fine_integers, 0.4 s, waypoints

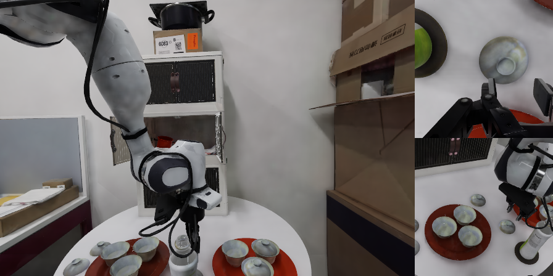R 480 -140 79, -1 1 -100, 83 56 0, 45. Camera 25 -382 459, 92 37 -6, 37 -93 -4
48004,-13972,7870,-14745,-27663,-33,4484

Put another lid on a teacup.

47135,-13131,3104,-15374,-27307,8,4469
